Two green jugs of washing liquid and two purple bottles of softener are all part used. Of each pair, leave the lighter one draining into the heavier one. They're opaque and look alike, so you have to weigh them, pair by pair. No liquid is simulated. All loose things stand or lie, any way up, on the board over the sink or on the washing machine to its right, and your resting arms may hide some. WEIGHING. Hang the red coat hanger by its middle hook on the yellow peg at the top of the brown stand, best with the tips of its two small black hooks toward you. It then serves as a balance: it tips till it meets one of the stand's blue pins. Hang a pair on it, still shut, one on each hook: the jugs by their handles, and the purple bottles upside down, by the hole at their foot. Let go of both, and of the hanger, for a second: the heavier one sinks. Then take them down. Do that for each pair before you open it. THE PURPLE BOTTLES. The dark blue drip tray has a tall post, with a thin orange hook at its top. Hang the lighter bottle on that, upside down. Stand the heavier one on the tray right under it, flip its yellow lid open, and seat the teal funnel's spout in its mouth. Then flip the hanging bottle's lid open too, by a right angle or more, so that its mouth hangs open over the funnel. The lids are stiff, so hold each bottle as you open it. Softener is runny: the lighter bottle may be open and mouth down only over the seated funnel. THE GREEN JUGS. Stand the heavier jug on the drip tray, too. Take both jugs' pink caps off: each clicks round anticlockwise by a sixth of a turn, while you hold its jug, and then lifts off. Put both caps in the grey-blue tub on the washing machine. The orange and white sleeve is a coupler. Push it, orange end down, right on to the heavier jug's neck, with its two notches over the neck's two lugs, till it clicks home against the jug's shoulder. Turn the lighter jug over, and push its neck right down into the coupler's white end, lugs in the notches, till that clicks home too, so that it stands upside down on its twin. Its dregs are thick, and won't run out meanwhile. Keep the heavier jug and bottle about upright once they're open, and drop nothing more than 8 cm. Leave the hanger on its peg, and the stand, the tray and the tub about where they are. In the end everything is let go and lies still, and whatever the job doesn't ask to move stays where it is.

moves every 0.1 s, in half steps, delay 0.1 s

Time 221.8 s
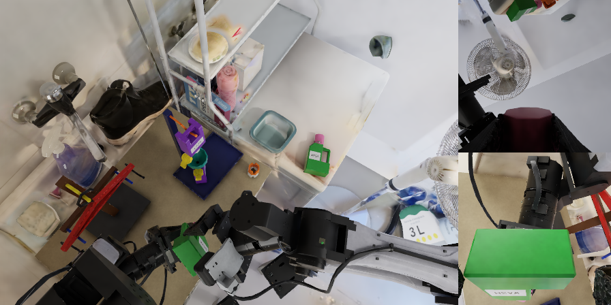C567 R488658256420559487450446568093 L483687270579529554466447578032

R486528501
R489530499501500494500
R494526499
R496522503
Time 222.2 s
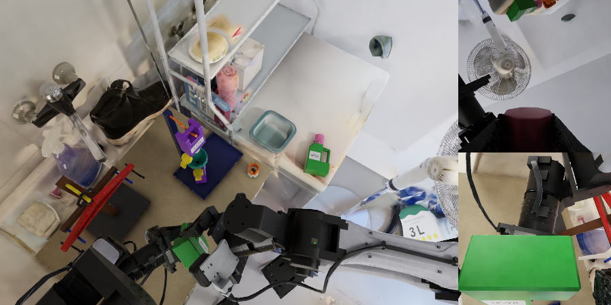C567 R486659256421559487449447567093 L483687270579529554466447578032

R498518504
R498518504
R498518504
R498518504
R501516503
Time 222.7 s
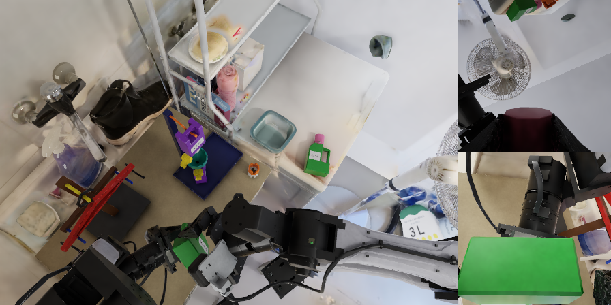C567 R485660256421560487448447567093 L483687270579529554466447578032

R502510501
R500504500500500500460
R500502500500500500460
R500500500500498500460
